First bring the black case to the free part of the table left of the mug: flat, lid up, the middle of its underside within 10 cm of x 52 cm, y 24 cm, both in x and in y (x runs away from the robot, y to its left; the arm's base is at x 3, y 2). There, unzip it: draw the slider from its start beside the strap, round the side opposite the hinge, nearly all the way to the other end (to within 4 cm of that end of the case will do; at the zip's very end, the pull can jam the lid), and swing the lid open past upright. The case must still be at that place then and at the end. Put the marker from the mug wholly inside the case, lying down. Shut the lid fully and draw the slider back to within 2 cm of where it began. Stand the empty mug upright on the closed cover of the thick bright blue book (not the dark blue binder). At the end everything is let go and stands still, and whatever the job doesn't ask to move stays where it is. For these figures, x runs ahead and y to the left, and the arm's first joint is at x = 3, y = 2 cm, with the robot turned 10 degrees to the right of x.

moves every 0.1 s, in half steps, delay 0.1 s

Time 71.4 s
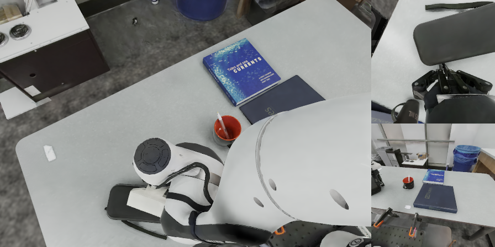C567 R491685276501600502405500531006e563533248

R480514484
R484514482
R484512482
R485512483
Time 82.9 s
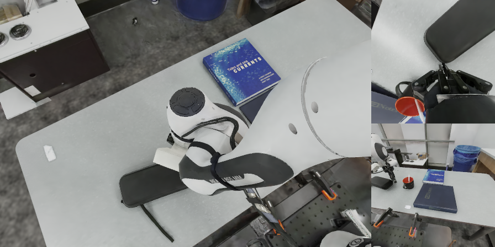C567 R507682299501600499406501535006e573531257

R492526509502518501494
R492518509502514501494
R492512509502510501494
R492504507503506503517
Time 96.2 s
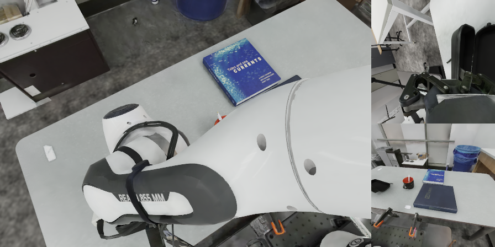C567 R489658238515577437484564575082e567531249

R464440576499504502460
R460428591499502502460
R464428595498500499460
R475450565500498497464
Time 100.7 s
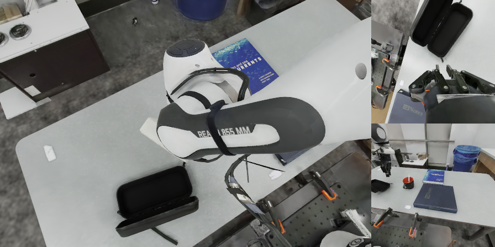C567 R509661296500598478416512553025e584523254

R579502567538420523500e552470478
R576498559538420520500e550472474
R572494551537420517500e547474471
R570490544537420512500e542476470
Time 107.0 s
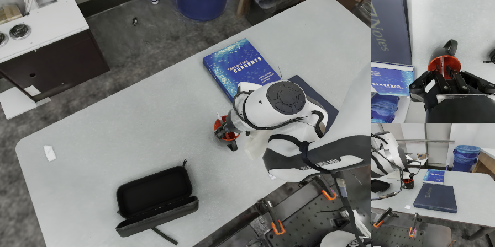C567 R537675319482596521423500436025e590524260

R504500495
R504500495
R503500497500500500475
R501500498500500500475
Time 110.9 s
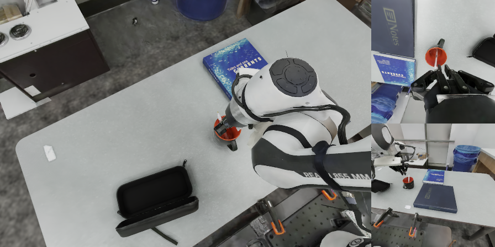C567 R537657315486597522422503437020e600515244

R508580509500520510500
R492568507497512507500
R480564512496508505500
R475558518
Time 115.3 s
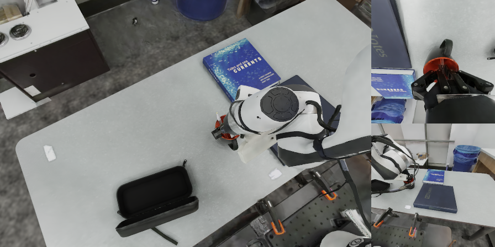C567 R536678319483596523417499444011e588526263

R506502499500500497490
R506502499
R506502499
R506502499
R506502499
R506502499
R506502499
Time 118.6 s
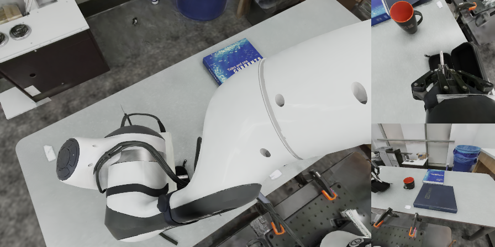C567 R489669271545589509519500402011e563544263

R407542491506472487490
R433528513504486495490
R453518526
R463510529
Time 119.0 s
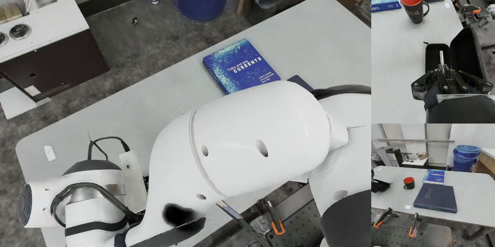C567 R481673267550585515531498405011e551555260

R467508525503500505490
R469508516503500505490
R472510509
R479510504
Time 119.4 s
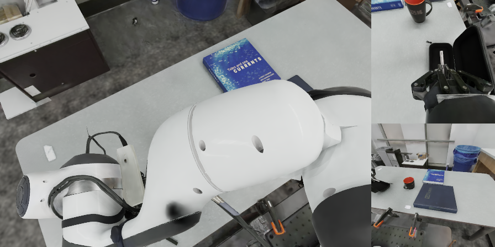C567 R479673270550586515530499405010e551556260

R486508499
R491504498
hold
hold
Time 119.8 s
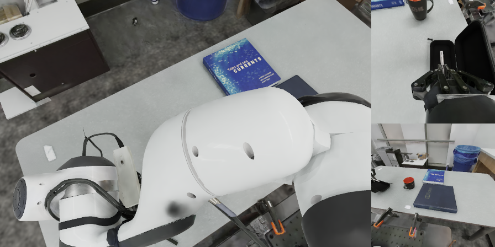C567 R477674270549586516531500405010e549558259

hold
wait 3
R500516500
R498534499
R497550497
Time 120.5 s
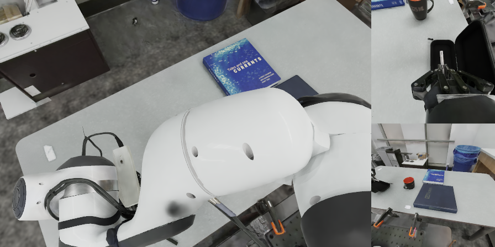C567 R477674270549586516531500405010e549559259

R494562495
R494560495
R491554495
R491540495
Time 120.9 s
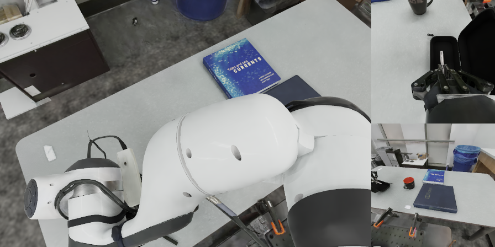C567 R477683270549586516532499405010e548562260

R490530497
R490518497
R491510498
R491506498
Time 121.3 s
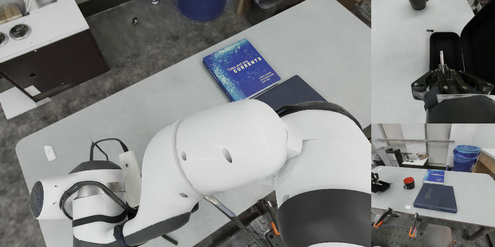C567 R477686270549586515532499405010e547565260

R493504497
R494506498504504501514
R495506496503504500513
R495506496503504500513
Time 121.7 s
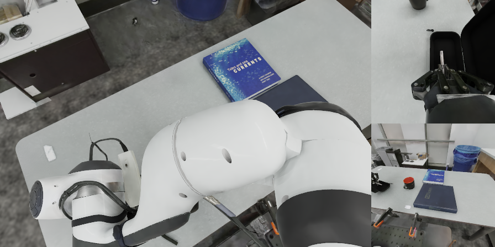C567 R477686270549586516531500405018e546565259

R497504497502502501505
hold
hold
hold
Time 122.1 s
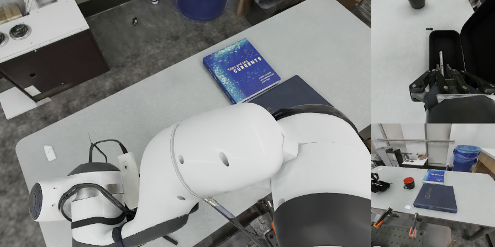C567 R476686270549586516531500405023e546566259

hold
hold
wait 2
R485450496500500500540
R470402489500500500540
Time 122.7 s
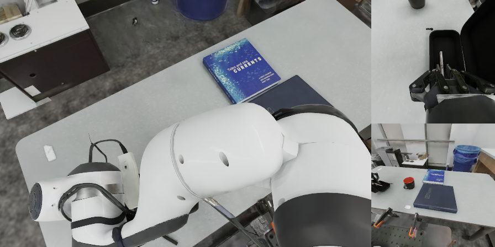C567 R476686270548586516530501405024e546565259

R467352486498500499540
R474318481498500496540
R488302480497498495540
R501302483497496495532
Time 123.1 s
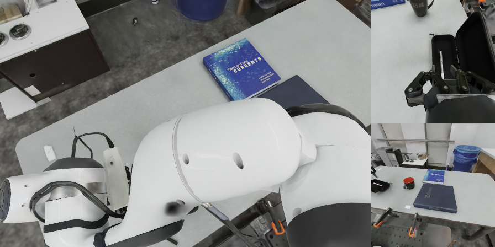C567 R469666269547587517529503404058e547559256

R511314486495496493523
R517328488495496493515
R519358490493496492507
R517382488492496494500
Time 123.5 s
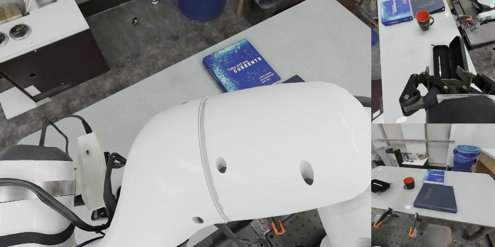C567 R468643269547587518529504404082e550550253

R516426487492496494500
R516460487492496494500
R516482487492496494500
R517490485492496494500
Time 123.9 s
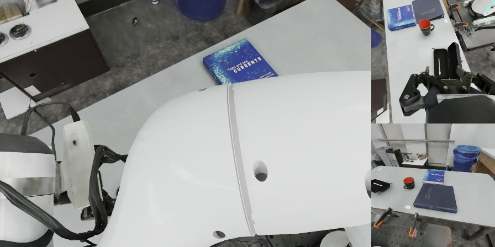C567 R468632269546587518529505404082e552546251

R517490485492496494500
R517490485492496494500
R512490489494498495500
R508490493
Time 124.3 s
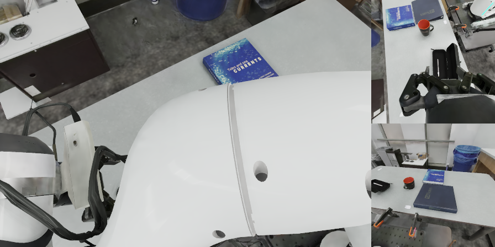C567 R470632268548586516530501405082e552546251

R505492497
R501492498
R500496500
hold
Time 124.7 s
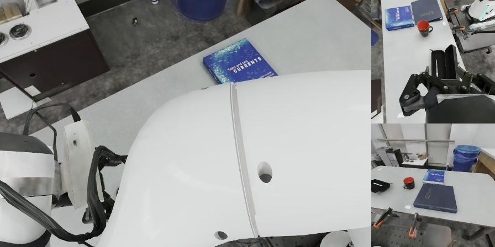C567 R470631267549586516530500405082e553546251

hold
R500512500e501502506
R501534498493500505500e508502519
R504568495486500511500e520500539
R506606487476500520500e536498563
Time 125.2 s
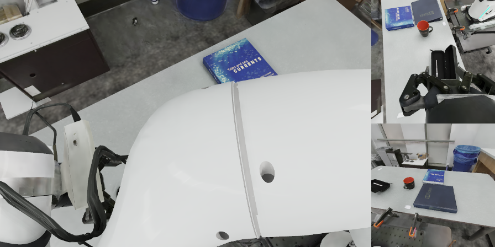C567 R470632267548587514531499405082e554546253

R510630475469504529500e554496583
R518634455464506535500e570494595
R523620434460510540500e585492598
R524594414460512542500e593488591
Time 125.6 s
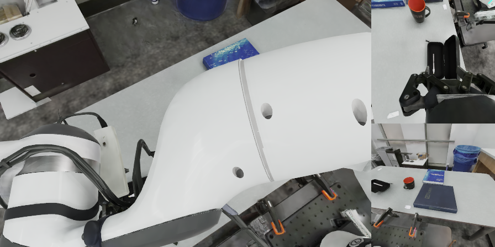C567 R471648264537593502532489406082e560545261

R524562404462514544500e597484581
R523536402467516540500e594484566
R518514414474516535500e581484550
R513504433481514526500e560488534
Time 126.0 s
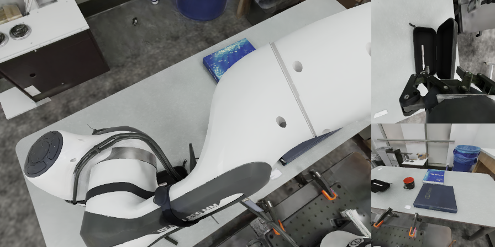C567 R474658253518597482531477408082e571544273

R505498455489510517500e538492520
R499496473494508511500
R492496481497506507500
R490494487498506506500
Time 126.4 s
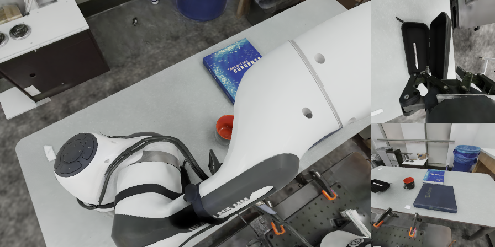C567 R477658247511596476531474408082e577543276

R489494488498508506500
R489496491498508506500
R493496492498506506500
R497498495
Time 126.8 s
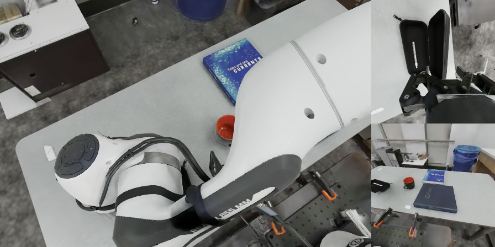C567 R476658246509597475529474408082e578543276

hold
hold
hold
hold
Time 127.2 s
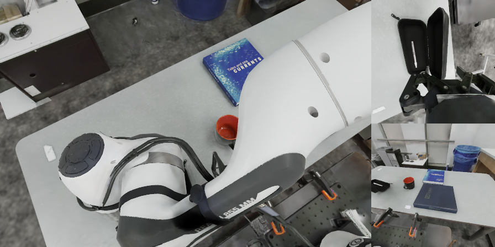C567 R476658246508596475529474408082e578543277

hold
R504528501501498498500
R511556499501496498500
R511574506
R507582513503494500500
R494560533
R481536552
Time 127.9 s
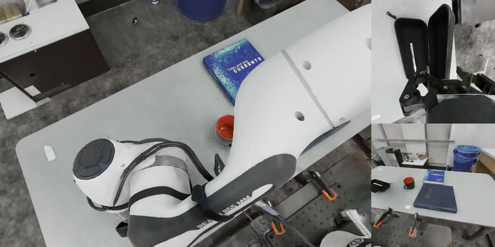C567 R478667246508596474529473408082e577546279

R470510571
R463496583502494501500
R465496590503494500500
R468500593503494497500
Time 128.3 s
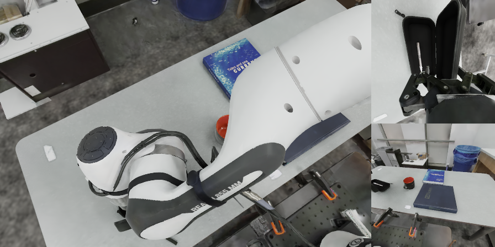C567 R475667254506596475528474408082e577549281

R472514591501492496500
R473524587501492496500
R474538579499492494500
R474550574499492494500
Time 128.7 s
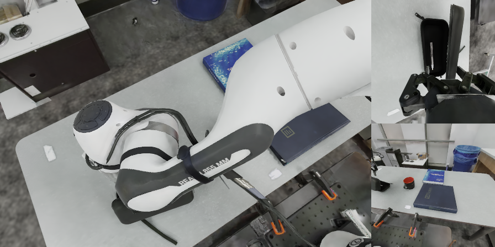C567 R471668267505597475528475407082e576553283

R474562567499492494500
R475570562501492496500
R500530554505506491495
R522486549507522488495
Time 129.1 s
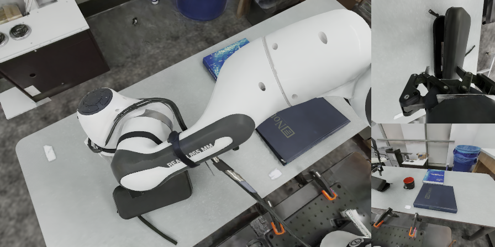C567 R468674275505596474527474407081e574558284

R542466547512546482487
R556458548515564476491
R571462542513576472484
R581472540512582469491
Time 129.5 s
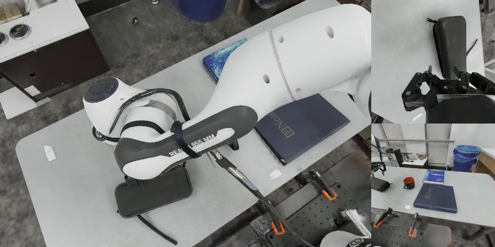C567 R470672281504597475503475403067e575557285

R584480540509584466484
R584484540509586466491
R579486539506586467484
R578486537504586467491
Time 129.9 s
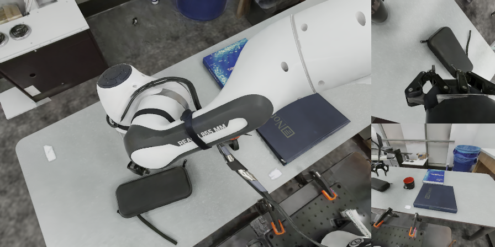C567 R479669287507596474458479412049e579550283

R578484537498586468484
R578484537494588469491
R579484536491588470490
R580484534488586470500
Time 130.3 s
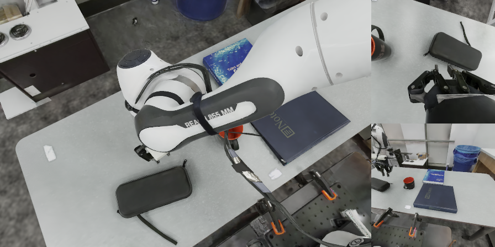C567 R488668292507594468421485441031e583546282

R578486530486586473500
R578488527485586475500
R575498522482586478500
R571508517480586481500
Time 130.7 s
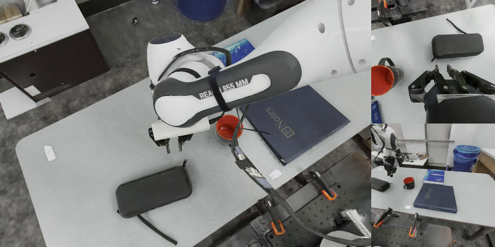C567 R497667297500590457402492483028e589544283

R554528500483568486500
R539544483489550488500
R522536479493528492500
R509520479498514493500
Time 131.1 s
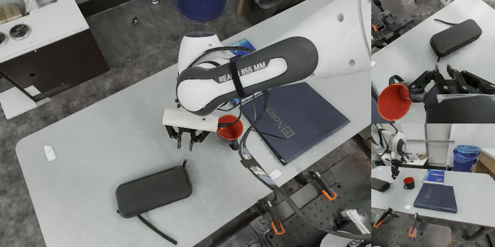C567 R505672299489587451402498518028e595543284

R502506488500506497500
R501500496
hold
R503498497
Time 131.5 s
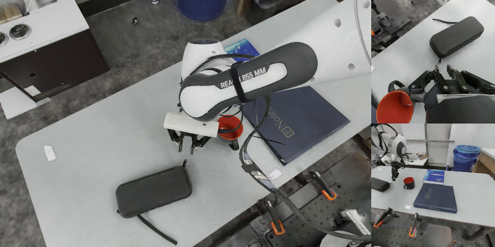C567 R505674297488586451402499522028e596543284

R503498497
hold
R504498501
R504498501
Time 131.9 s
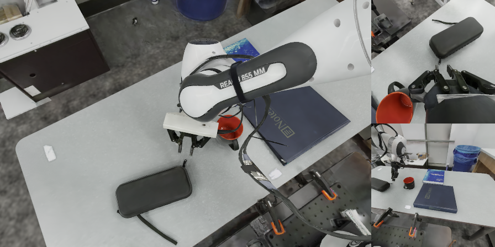C567 R505674297488586450403499522028e595543284

R504498501
hold
hold
hold
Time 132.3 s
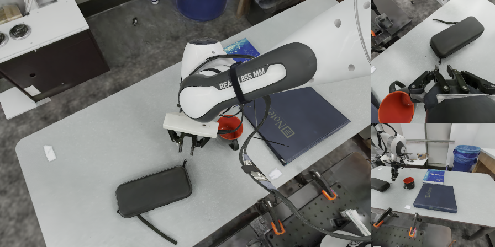C567 R505673297489587451402500522028e595542283

hold
hold
R497502495514502496500
R495504491528506491500
R497504485541508487500
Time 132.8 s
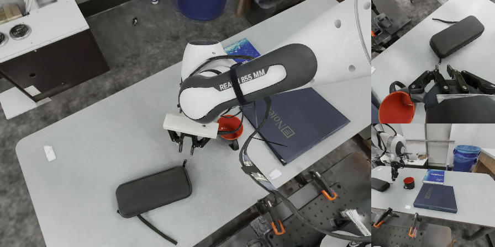C567 R505674297488588453403500523028e594541282

R502502481549506484500
R505498481552506483500
R508494484554506482500
R510494485554506484500
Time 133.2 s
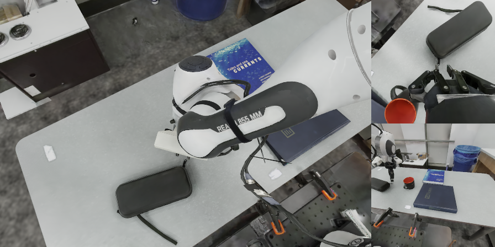C567 R503675294493596474404500528028e588534273

R509496486554506484500
R509514489537504489500
R509528492521502494500
R508540499510500498500
